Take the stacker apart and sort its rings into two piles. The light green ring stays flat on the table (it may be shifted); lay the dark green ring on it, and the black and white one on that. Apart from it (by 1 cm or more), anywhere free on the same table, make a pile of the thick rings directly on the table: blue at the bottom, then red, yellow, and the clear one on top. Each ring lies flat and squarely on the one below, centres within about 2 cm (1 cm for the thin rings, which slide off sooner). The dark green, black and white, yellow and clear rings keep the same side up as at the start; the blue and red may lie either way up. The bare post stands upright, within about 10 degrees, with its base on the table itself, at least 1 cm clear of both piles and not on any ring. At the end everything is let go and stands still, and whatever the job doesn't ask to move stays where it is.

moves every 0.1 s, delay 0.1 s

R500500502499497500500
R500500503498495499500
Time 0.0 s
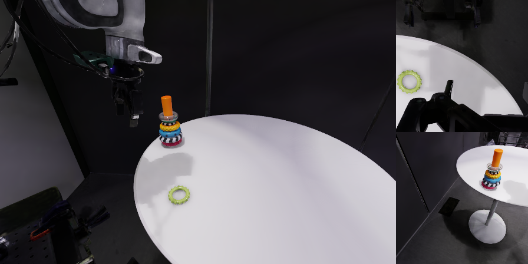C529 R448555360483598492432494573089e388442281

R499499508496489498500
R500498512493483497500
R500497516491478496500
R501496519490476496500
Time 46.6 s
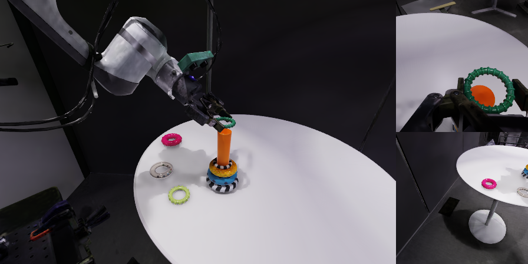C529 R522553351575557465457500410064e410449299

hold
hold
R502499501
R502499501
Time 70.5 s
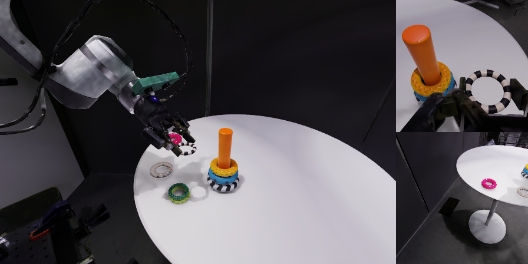C529 R494567340570558457448499414059e402446296

R485548493500505499490
R488542495500504499490
R491541497500503498490
R494537500501502498490
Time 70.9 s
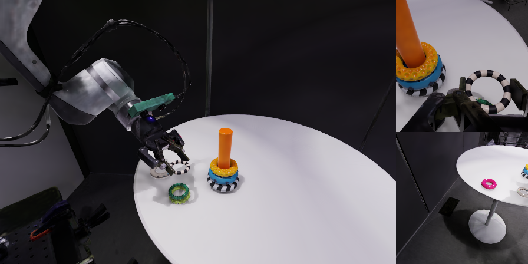C529 R490580337567558454445498417059e407449302

R497530502
R499526504
R500523505
R501521505
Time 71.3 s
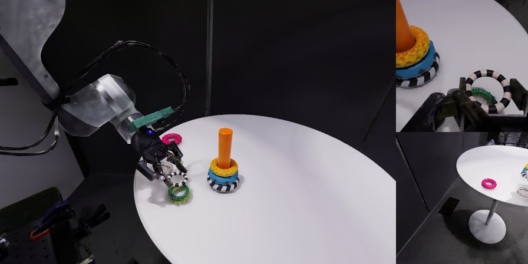C529 R488589336567557453444498417059e412453307

R501518505
R501516504
R501514504
R501513504
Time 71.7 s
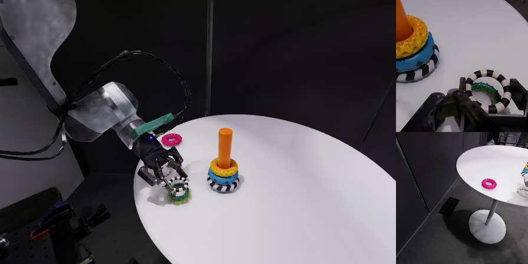C529 R488594336567557453444498417059e414455311

R501511504
R501510503
R501510503
R501507503
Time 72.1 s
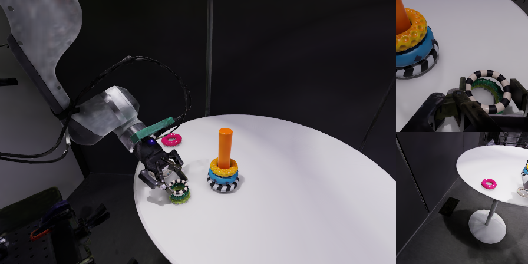C529 R488597337567557453444498417059e416457312

R501505503
R501503503
R501502503
R501502502
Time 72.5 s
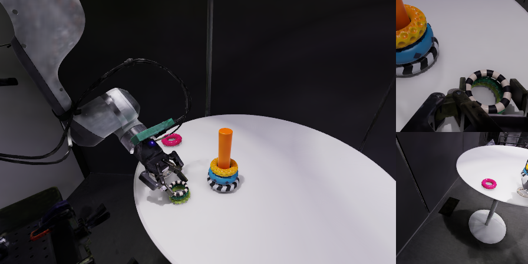C529 R488598337567557453444499417059e417458313

R501501502
hold
hold
hold
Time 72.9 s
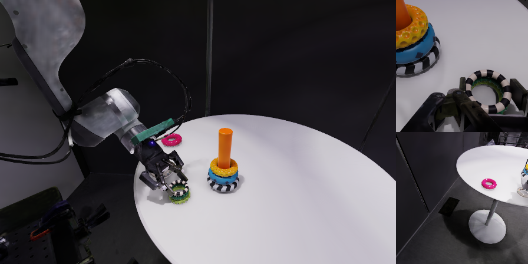C529 R489598337568557454444500417059e416458314

hold
hold
R500500499499500500514
R500500499499500500514
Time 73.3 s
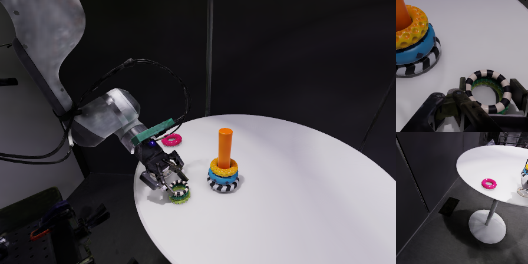C529 R489598337568557454444500417059e416458314

R500500499499500500514
R500500500500500500508
hold
hold
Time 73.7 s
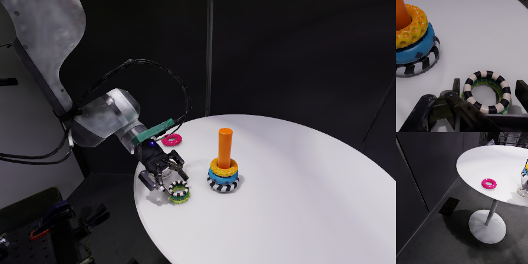C529 R489599337568557454444500417073e416458314

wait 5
R498492501
R496484503
R495472506
R493461509
R494462507502503499467
R495468505505506497467
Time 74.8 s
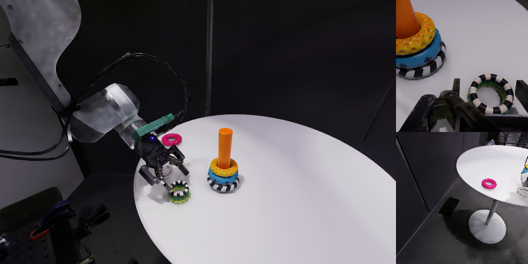C529 R489594340568557455444502417072e414456312

R497476503510509495470
R500482502514513493480
R503486504517515492489
R506488506519516491500
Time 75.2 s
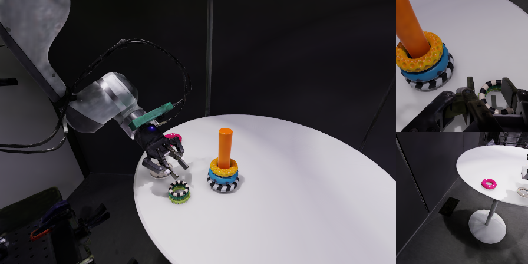C529 R490587343568558456438514423041e411454309

R510490508521517491500
R512492508522517491500
R513492508522517491500
R513493508522517491500
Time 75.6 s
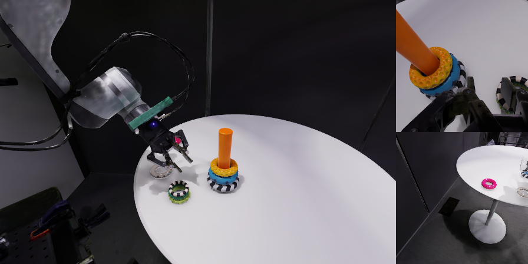C529 R493585346568559457430535437040e411453309

R512493509522517491500
R512494510522516491500
R513494510522516491500
R514495510522516491500
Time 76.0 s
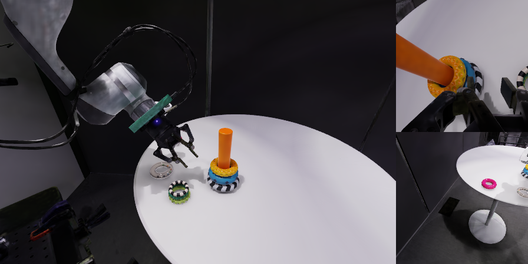C529 R498582349569560459427554458040e412453308

R515495511522516491500
R515496511522516491500
R516497511521516491500
R516497511521516491500
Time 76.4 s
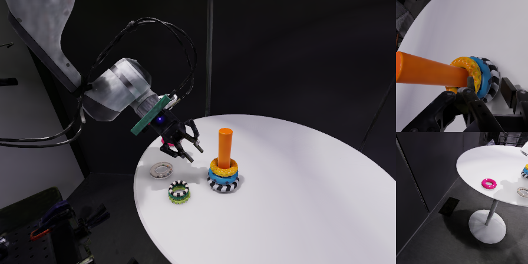C529 R502580353569562462429568483040e412453308

R512500509515511494500
R511500508514510494500
R510501507513509494500
R510500507512509494500
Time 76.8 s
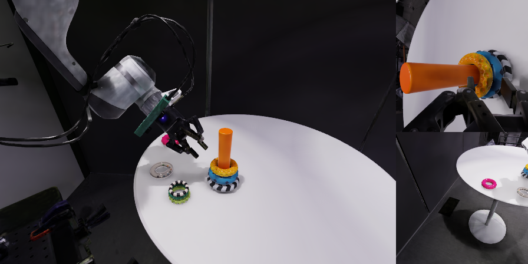C529 R505579356569562464434575503040e413454308

R509500506509506496500
R509500506509506497500
R509500506509506496500
R509500505509506496500
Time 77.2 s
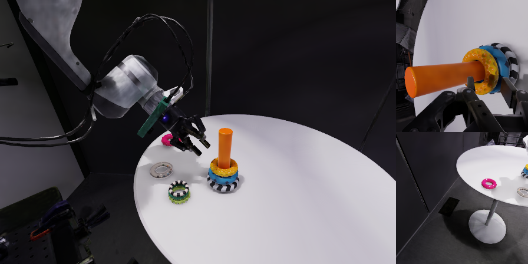C529 R507578357570562465439577515040e414454309

R508501505508505497500
R507501504507504497500
R505501503505503498500
R504501502503501499500
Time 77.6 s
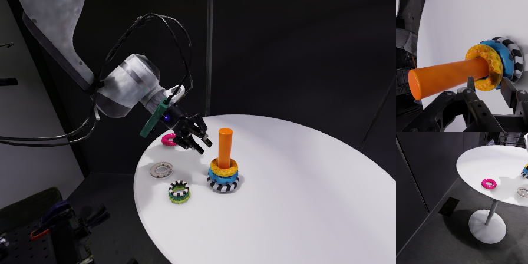C529 R509577359570562466443578524040e414455309

R503502501
R503502501
R502502501
R502502500
